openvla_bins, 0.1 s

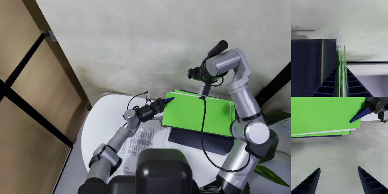R 255 -86 980, -11 22 97, -97 -22 -7, 69. L 165 11 1188, 84 -48 26, -1 -49 -87, 15. Camera 1306, -1 -50 -87

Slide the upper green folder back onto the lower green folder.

128 128 128 128 128 128 173 130 129 128 128 128 129 0
